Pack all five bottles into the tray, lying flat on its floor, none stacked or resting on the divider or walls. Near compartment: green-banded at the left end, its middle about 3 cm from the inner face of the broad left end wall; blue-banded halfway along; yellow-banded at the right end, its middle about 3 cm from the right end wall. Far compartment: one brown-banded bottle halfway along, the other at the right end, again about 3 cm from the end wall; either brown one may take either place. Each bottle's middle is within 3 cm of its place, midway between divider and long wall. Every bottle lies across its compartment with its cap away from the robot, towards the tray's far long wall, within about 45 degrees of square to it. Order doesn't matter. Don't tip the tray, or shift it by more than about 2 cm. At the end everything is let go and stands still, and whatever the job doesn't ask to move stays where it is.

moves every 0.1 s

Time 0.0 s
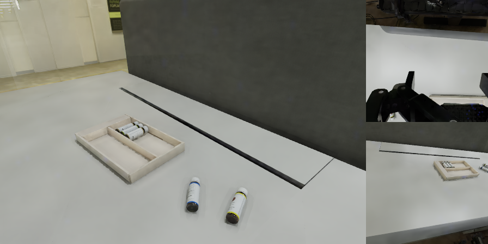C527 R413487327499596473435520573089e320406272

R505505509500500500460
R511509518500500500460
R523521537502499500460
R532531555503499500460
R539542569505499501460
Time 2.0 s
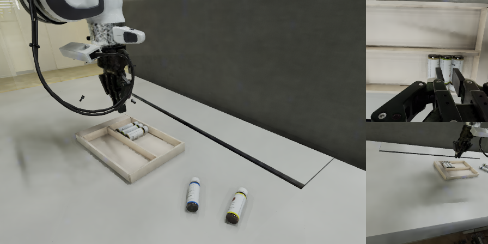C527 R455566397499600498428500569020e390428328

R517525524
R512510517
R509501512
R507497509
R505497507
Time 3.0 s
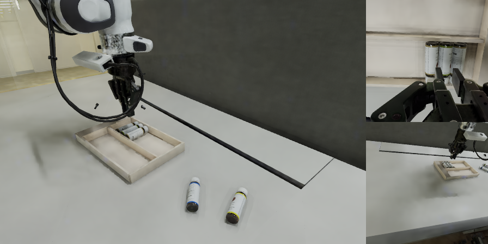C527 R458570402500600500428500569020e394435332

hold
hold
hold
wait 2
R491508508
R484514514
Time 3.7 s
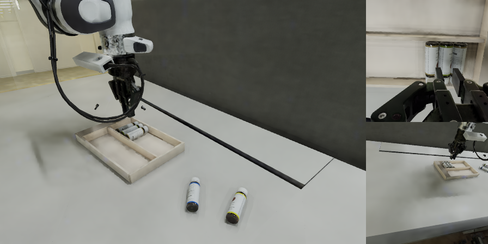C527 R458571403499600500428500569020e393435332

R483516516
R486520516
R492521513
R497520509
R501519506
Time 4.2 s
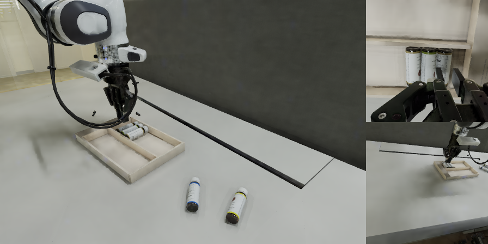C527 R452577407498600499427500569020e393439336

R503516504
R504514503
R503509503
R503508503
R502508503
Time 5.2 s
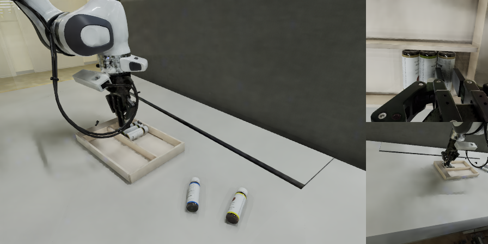C527 R452583408498600499427499569020e395443338

R502505502
R502504501
R502504501
R502504501
R501504501
R501504501
R501504500
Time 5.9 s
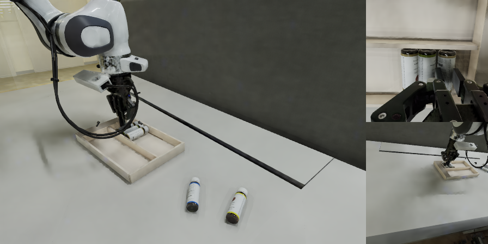C527 R453583408499600500428499570020e395443338

R500503500
R500503500
R500503499
R500503499
R500503499
R500503499
R500503499
R500503499500499499506
R500503499500499499506
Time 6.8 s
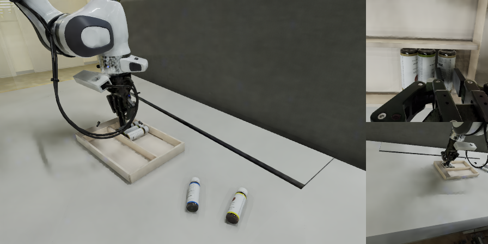C527 R453584408500600500428500570024e395443338

R500503499499499500505
R500500498
R501497499
R502496501
R501498501
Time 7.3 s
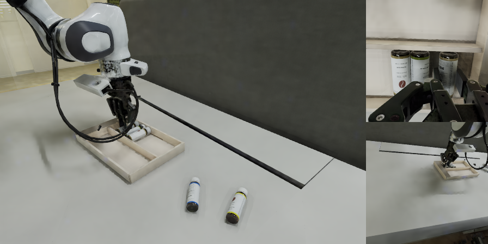C527 R453586408500600500428500569026e395445339

R500501500
R500502500
R500502500
hold
R501498501
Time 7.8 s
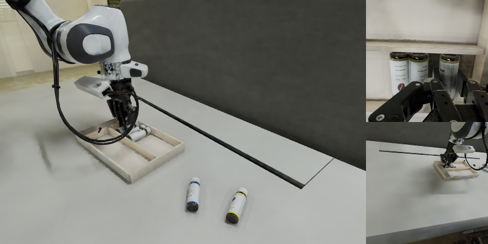C527 R452588408500600499428500569026e396446339

R501497501
R501496501
R500497500
R499498499
R499498499
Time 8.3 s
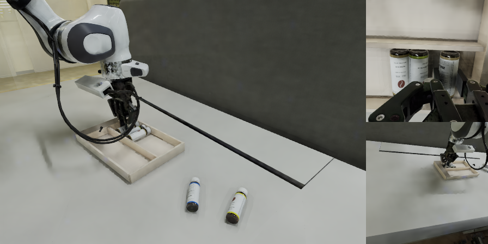C527 R453587409500600500428500569026e396446339

R498499498
R498499498
R499499498
hold
hold
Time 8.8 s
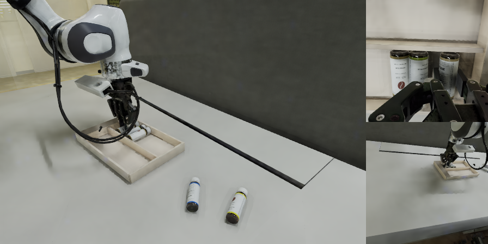C527 R453587408499600499428500569026e396446339

hold
R499499500500500500474
R499499500501500500474
R499498500501500500476
R499498500501500500477
R498497498501500500477
R496495497
R495490495
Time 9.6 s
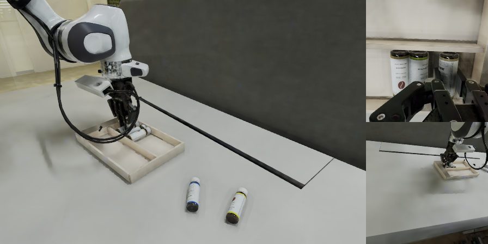C527 R453587408499600499428500569024e396446339

R494486493
R493481493
R492477492
R493474492
R493471493
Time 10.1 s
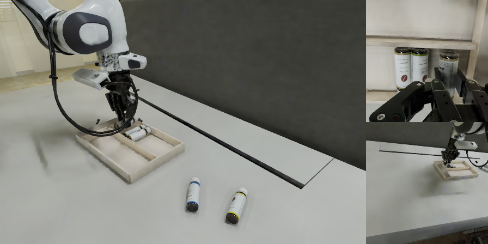C527 R453581408500600500428501569024e394441337

R497474490500503501490
R500477488500505501490
R513483477500514501490
R524487468500522501490
R534493460501532502490
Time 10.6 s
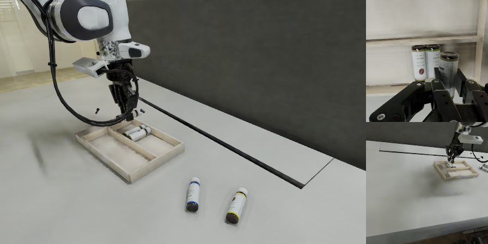C527 R458574403502600498438503578024e393437335

R539497456502538502490
R540502457502542502490
R540505459502543502490
R537508465502538502490
R535511471502533502490
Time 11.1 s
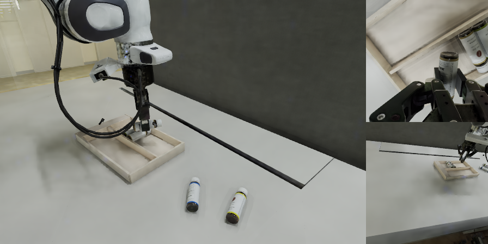C527 R474573385501600498483502598024e396437331

R528513481502524502490
R522514488502516502490
R514512496502509502490
R507510501502505502490
R504507504502503502490
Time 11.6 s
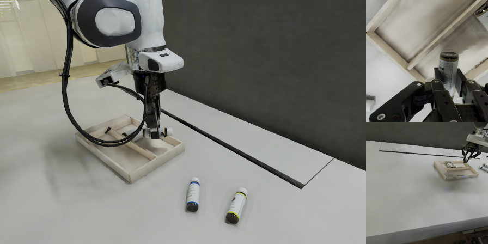C527 R481575380501600498499502600024e399440330

R502506504502503502490
R502505504502502502490
R501506504502502502490
R501506503
R501505502
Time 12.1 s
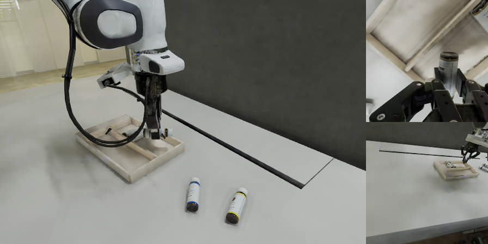C527 R481576381500600499502501600024e400441331

R501503501
hold
hold
R499498501
R499498501
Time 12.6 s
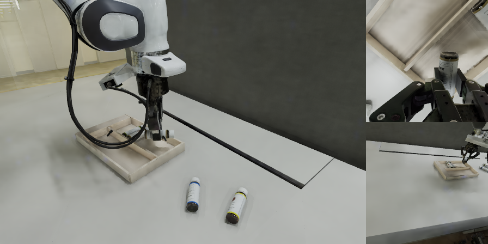C527 R481577381499600499502501600024e400442331

R498498500
R499499500
R499499499
R499499499
R499499499
R500504501
R500509502
R500515502
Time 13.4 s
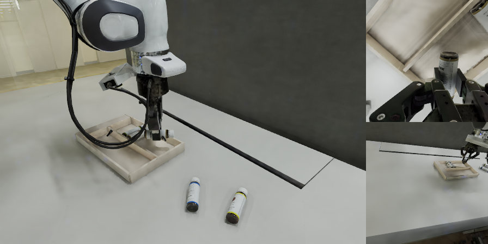C527 R481578381499600499501501600024e400442331

R501520502
R503519502
R505518502501498499490
R507516502501496498490
R508514501501495498490
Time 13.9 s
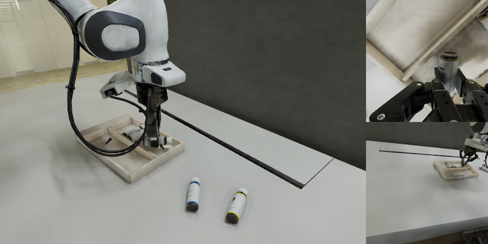C527 R480583380497600499499501600024e402445331

R509511502501496497490
R509511501501492497490
R509512500501488497490
R509511500501489497490
R509510499501490497490
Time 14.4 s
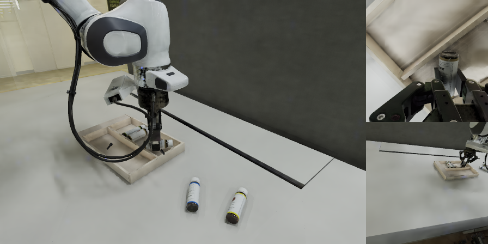C527 R480585380496600500489500599024e403446331

R509509498500491496490
R508507499500493496490
R508506500500495496490
R507506500500497496490
R507505500500498496490
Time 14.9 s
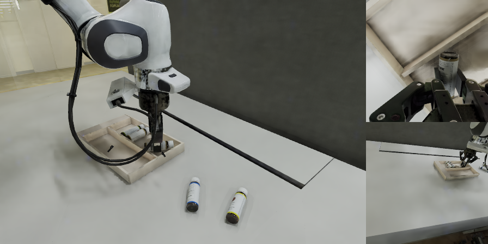C527 R481586380497600500483499599024e404447330

R507505500499498496490
R505505500499499497490
R503504500
R502502501
hold
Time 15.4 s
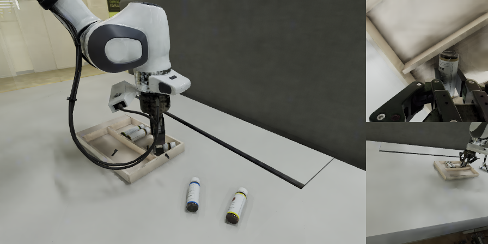C527 R482587379499600500481500598024e404448330

hold
hold
R500499501500501500517
R500500500500501500517
R496491498500500500517
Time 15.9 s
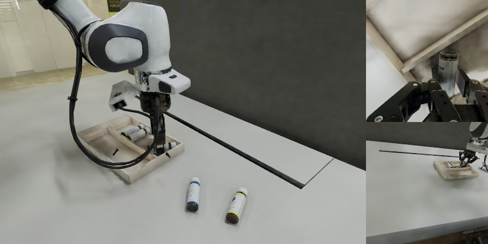C527 R482587380500600500482500598036e404447330

R492482495500500500509
R499465486500496500500
R505449476500492501500
R522449460499483501500
R535455445499475503500
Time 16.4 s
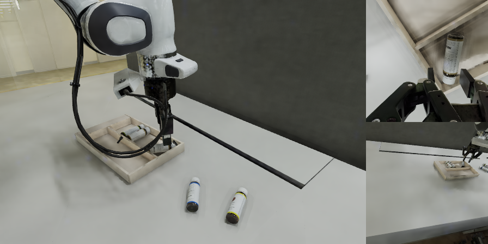C527 R489576375503600500474501597041e404443326

R542469437499468503500
R545481435499464504500
R545490438499462504500
R545495442500461504500
R546501445500461503500
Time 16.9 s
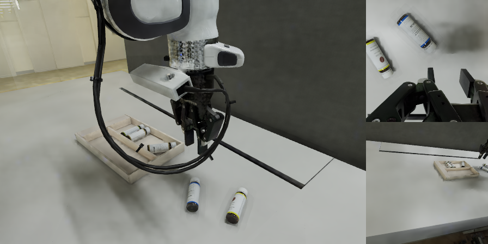C527 R507569350502600499437502578041e411443312

R548504446500461503500
R546507450500466503500
R544508454500471503500
R535509467501478503500
R527508478501484502500
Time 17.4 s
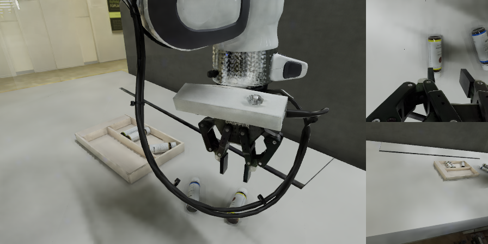C527 R523570330502600499415502553041e419451302

R516506491501489502500
R507503499501492502500
R501501504500494502500
R499499504500495503500
R497499503500496503500
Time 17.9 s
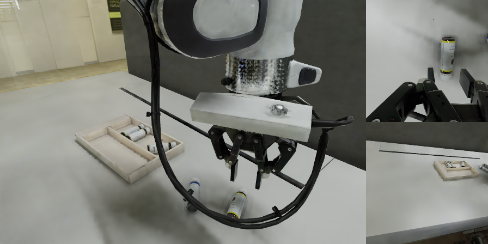C527 R527572329502600499412502548041e421456301

R497499502500496503500
R498500502500497502500
hold
hold
hold
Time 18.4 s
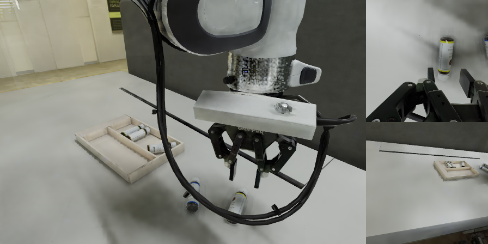C527 R526572329500600499411500545041e421457301

R496509499
R492519497
R492526496501501500500
R493529496
R496524497
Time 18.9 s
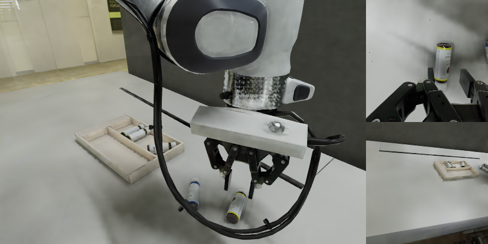C527 R524578328497600499411498545041e422460301

R499520497501502497500
R501516497501502497500
R501513497501502497500
R502510497500502497500
R502509497500502497500
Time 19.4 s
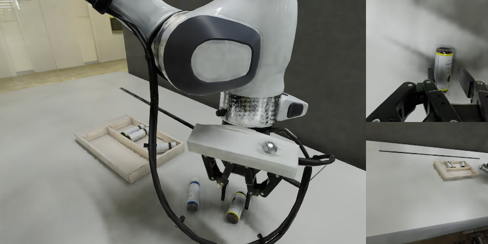C527 R523584328497600499411498545041e423463301

R503509497500502497500
R504508497500502497500
R504508497500502497500
R505508497500502497500
R505506497500502497500
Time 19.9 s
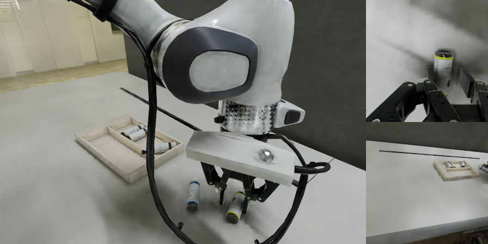C527 R522587328497600499411498545041e423464301

R506504497500502497500
R506502497500502497500
R506501497500502497500
R506500497500502497500
R505501497500502497500
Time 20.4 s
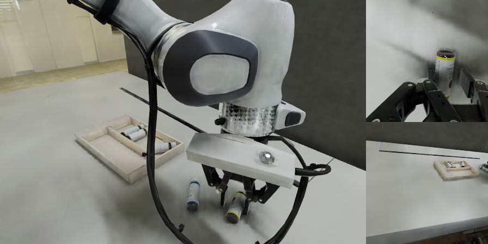C527 R523587328498600499411498545041e423465301

R504501498
R502501499
hold
hold
R498500501
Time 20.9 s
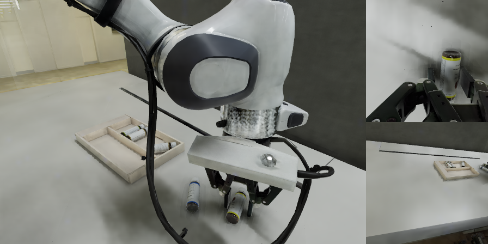C527 R524588328500600499411500547041e423465301

R497500501
R497500501
R497499500
R498499500
R498498500
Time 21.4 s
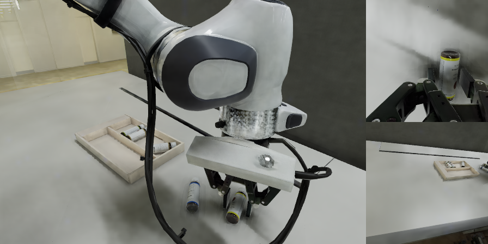C527 R524588328500600499412500547041e423465301

R499498499
R499498499
R499497499500499500460
R499497500500499500460
R499497500500499500463
R499498500500499500473
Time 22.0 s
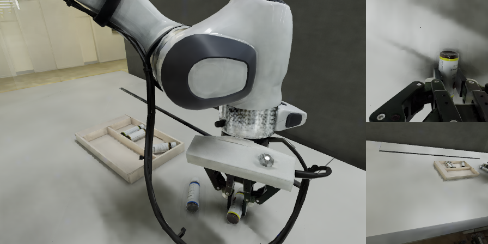C527 R524588328500600499412500547024e423464301

R495489499500500500477
R491480498500500500477
R479467506500505500477
R467458514500510500490
R453463527500520501490
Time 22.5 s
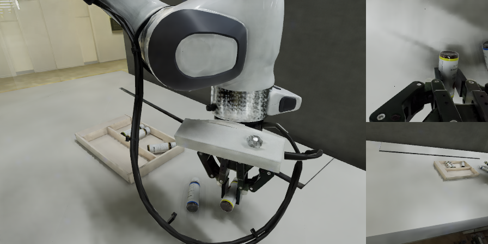C527 R521582329501600500413501550024e421457301

R442472537500528501490
R434483542499535501490
R430491542499539501490
R429496540499542500490
R429497537499543500490
